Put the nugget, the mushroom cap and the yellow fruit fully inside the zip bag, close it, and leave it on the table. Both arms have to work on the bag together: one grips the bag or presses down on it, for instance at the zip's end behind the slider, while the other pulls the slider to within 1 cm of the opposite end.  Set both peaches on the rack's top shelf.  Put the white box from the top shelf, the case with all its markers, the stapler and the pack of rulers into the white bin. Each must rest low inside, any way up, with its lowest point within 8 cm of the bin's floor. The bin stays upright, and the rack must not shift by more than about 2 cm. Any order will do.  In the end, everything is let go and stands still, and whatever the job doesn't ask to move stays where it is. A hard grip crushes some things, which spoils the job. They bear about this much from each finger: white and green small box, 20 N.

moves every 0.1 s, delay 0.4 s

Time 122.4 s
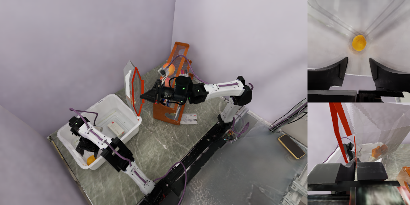C554 R485657375404503529527551582001 L410736328492599486599505485071

L499499501
L499499501
L499499501
L499499502
L499499502
L499499502
L499499502
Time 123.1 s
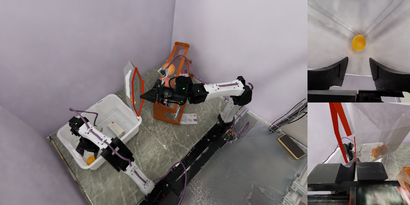C554 R485657375404503529527551582001 L410736328492599486599505485071

L499499502
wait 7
L496513502501500502500
L492526504502501503500
L493537503
L494543501501500501500
L495537500
L495532499500500501500
L498527496499500500500
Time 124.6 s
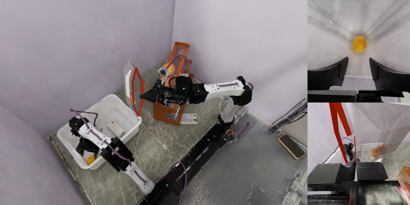C554 R485657375404503529527551582001 L409741328492599486599506485071

L499524495
L501518495
L501513495
L500508496499501499471
L501507496499501499471
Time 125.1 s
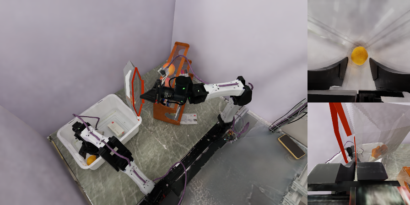C554 R485657375404503529527551582001 L409751329492599486599506485071

L501506495499501498478
L502506495499501498488
L505495494498501497488
L509484493497501496488
L510472494497500496490
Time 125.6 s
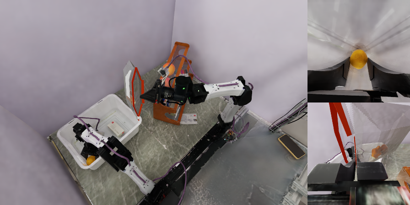C554 R485657375404503529527551582001 L408753329491599487599507486055

L510460496498500497490
L505452500
L505451501
L505456501500500501490
L505464502501500501490
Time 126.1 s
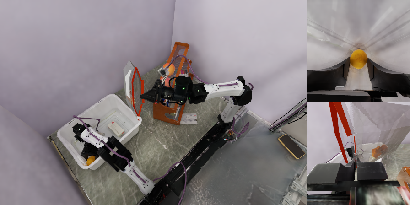C554 R485657375404503529527551582001 L409750327494599485599504485054

L507477501
L506481501
L505484502
L505486502
L504486503
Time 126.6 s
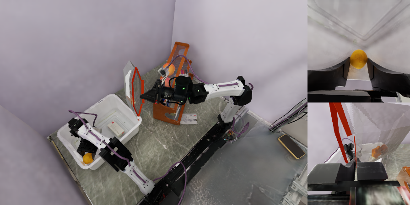C554 R485657375404503529527551582001 L408739328493599485599505485054

L503486503
L503486503
L502488502
L502491501
L502492502
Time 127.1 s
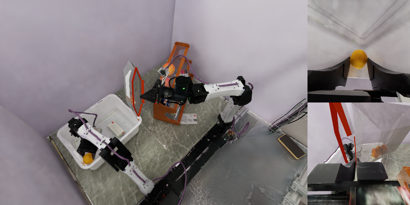C554 R485657375404503529527551582001 L409738327494599485599504485054

L501493502
L500495502
L499498502
hold
L499502500
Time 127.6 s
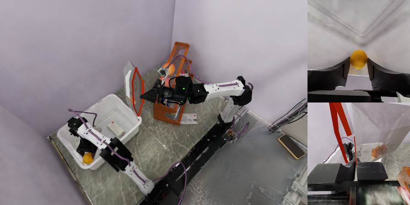C554 R485657375404503529527551582001 L409736327493599485599505486054

L499502500
L499502500
L499502500
L499502500
L500502500
L499502500
L499502500
L499502500
L500502500
hold
L506490509506493500490
L513478518513486499490
L518462526520480500490
L523452530524477499490
L532443527527474497490
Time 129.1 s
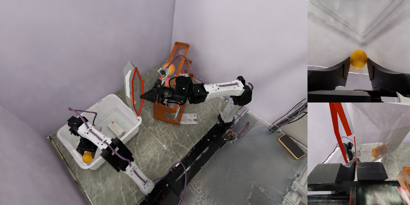C554 R485657375404503529527551582001 L409735328492599486599506486054

L537436523529472496490
L544433514529470494490
L548433507528469493490
L552436500527467491490
L556440496526467489490
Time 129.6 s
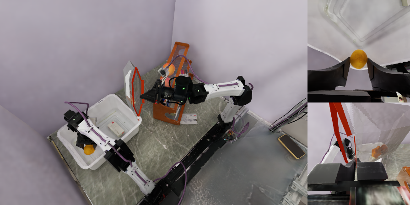C554 R485657375404503529527551582001 L415717338490599513598508517054

L562446491525466487490
L564449489525466486490
L566449492525466485490
L567447495526467486490
L568447501527468485490
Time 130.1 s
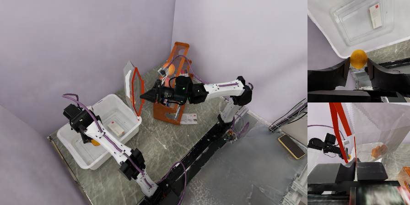C554 R485657375404503529527551582001 L432693337484592537587495549054

L569449506527470484490
L566449512529472482490
L559449516530472481490
L546452521530472479490
L534451527530472479490
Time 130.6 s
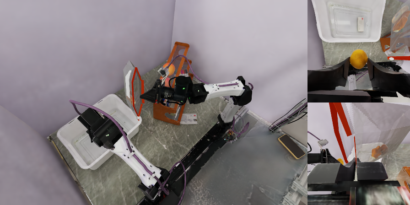C554 R485657375404503529527551582001 L458670332474578557562469572054

L522457538530471478490
L514460548529472477490
L509469556526474476490
L506477560523476476490
L500489559518481481490
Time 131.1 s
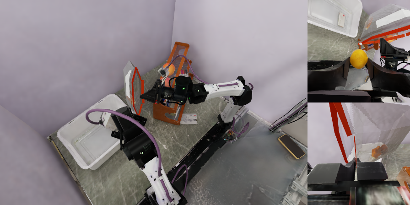C554 R485657375404503529527551582001 L483653336475563574534435568054

L496496558514486486490
L484503552510490493490
L477506548507493499490
L471507540505493503490
L467506534504492504490
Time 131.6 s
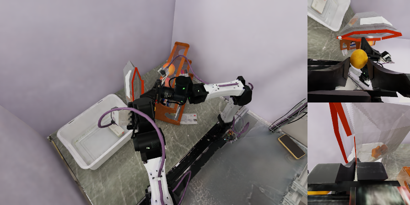C554 R485657375404503529527551582001 L491649353475554580501417556054

L465505529504492505490
L464505526503491507490
L464506526503491508490
L464506526502490508490
L467508525501491508490
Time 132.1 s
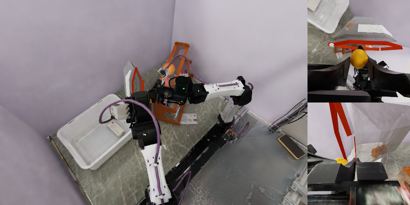C554 R485657375405503530527550582001 L485652361470552580496416554054

L470510524501491507490
L476509520500494506490
L481508518500495505490
R500498499 L485505515500497504490
R500497499 L487505514501497504490
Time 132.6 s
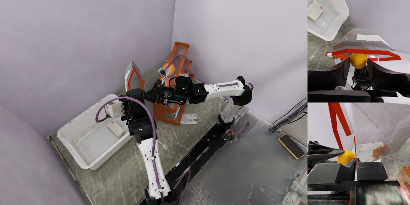C554 R485657375405503530527550582001 L477654366462550577496415553054

R500498499 L488504514501498503490
R500498499 L488504513501498503490
R500498499 L490502511501499503490
L493501507
L496499503
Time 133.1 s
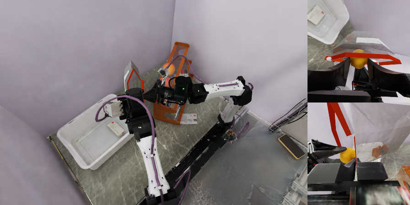C554 R485657375405503530528550582001 L475655367458550576496415553054

L498497500
L499498499
L499499498
L500500498
hold
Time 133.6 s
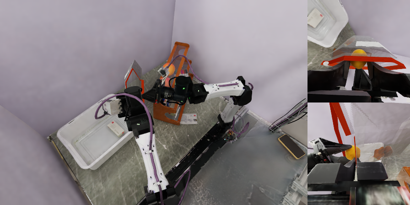C554 R485656375405502530527551582001 L473656371457548576498415552054

hold
hold
hold
hold
hold
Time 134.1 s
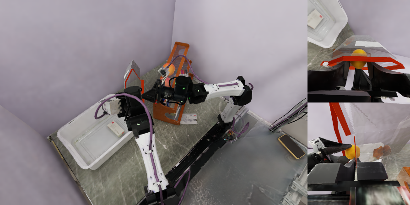C554 R485656375405502530527551582001 L472656371456548576498415552054

hold
hold
hold
hold
hold
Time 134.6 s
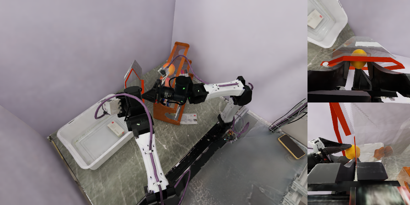C554 R485656375405502530527551582001 L472656371456548576498415552054

hold
hold
hold
hold
hold
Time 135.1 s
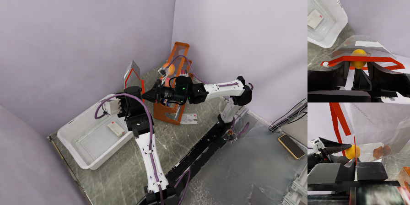C554 R485657375405502530527551582001 L472656371456548576498415552054

hold
hold
hold
hold
hold
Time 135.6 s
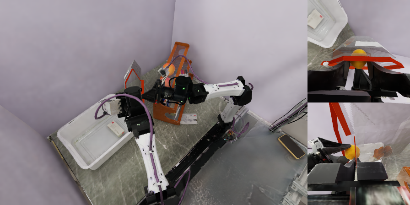C554 R485657375405502530527551582001 L472656370456548576498415552054

hold
hold
hold
hold
hold
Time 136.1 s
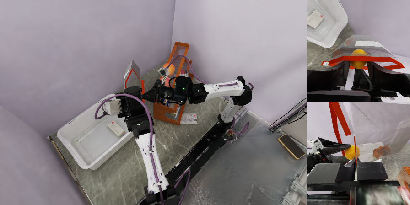C554 R485657375405503530527551582001 L472656370456548576498415553054

hold
hold
hold
hold
hold
